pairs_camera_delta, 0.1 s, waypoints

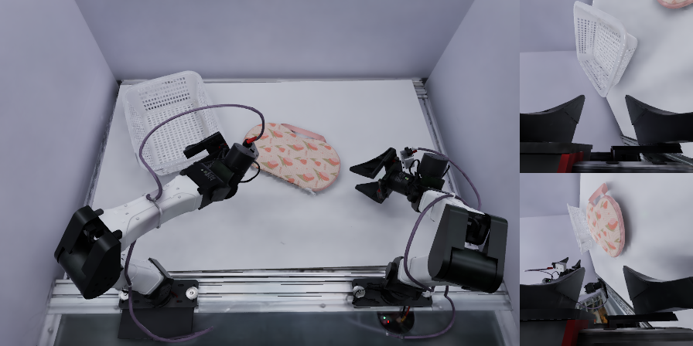R 278 12 966, -65 -35 67, 37 63 69, 80. L -159 -33 906, -27 -43 86, 41 75 51, 87. Camera 954, 0 -49 -87

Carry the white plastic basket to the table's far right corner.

R: position x=-8 y=+6 z=+38 rotation rx=+1.6 ry=-6.0 rz=+1.4 grip=-4 | L: position x=+11 y=-2 z=+50 rotation rx=-2.2 ry=-9.5 rz=+11.2
